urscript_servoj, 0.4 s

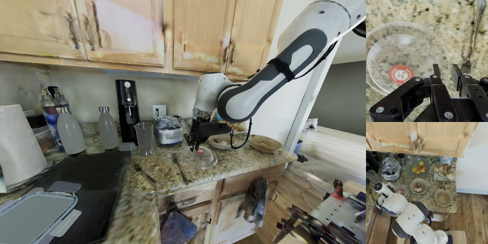R joints 41 19 2 -118 -13 147 52, 470 419 109, 18 2 -98, -2 100 2, 23. Camera 83 654 392, 87 -38 -31, -38 -92 4
servoj([0.7090, 0.3377, 0.0423, -2.0667, -0.2208, 2.5671, 0.9089])
rq_move(190)

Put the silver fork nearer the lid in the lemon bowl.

servoj([0.8415, 0.4589, 0.0233, -1.8953, -0.2910, 2.4873, 1.0989])
rq_move(188)
